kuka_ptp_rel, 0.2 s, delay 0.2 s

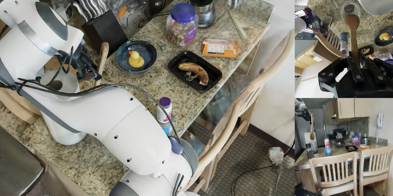R joints 21 17 13 -56 -30 61 110, 530 162 393, 0 -46 -89, 100 1 0, 25. Camera -87 154 1124, 56 -13 -82, -23 -97 0

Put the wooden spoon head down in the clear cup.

PTP_REL {A1 -0.85, A2 -2.47, A3 -0.05, A4 -6.12, A5 1.32, A6 3.37, A7 1.36}
GRIP(0.0)
